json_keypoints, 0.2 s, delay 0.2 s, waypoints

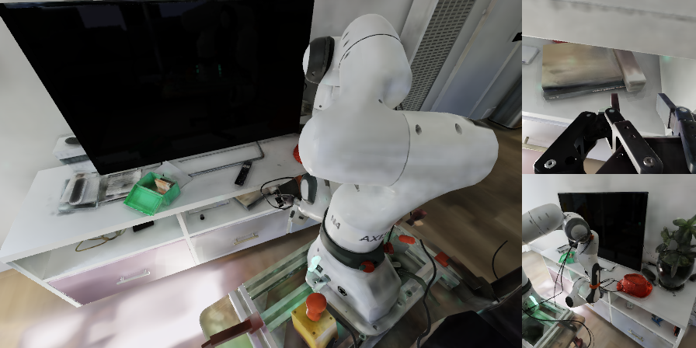R 421 -156 106, 84 -6 -54, -3 -100 6, 47. Camera -129 297 898, 62 -38 -68, -52 -85 0
{"arm": {"points": [320.6, -149.3, 171.3, 422.4, -123.1, 104.4, 420.2, -189.7, 108.4]}}

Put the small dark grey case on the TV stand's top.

{"arm": {"points": [317.1, -136.9, 122.7, 426.4, -123.5, 64.2, 414.3, -189.7, 65.2]}}
